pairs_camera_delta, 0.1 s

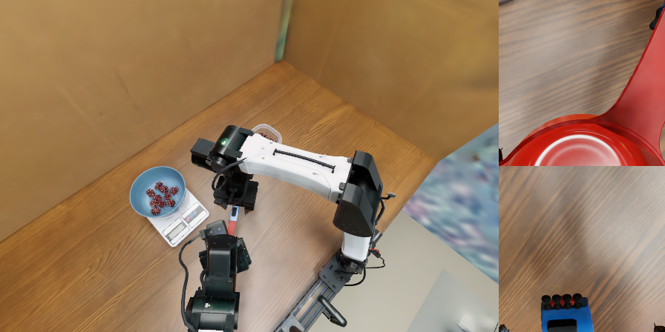R -36 113 638, -2 66 75, 98 16 -11, 52. L -61 218 626, -3 -13 99, 94 -34 -1, 63. Camera 766, 1 -47 -88

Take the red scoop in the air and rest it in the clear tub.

R: position x=-4 y=+8 z=+4 rotation rx=+0.5 ry=-1.2 rz=-0.3 grip=-1 | L: position x=+0 y=+0 z=+0 grip=-5
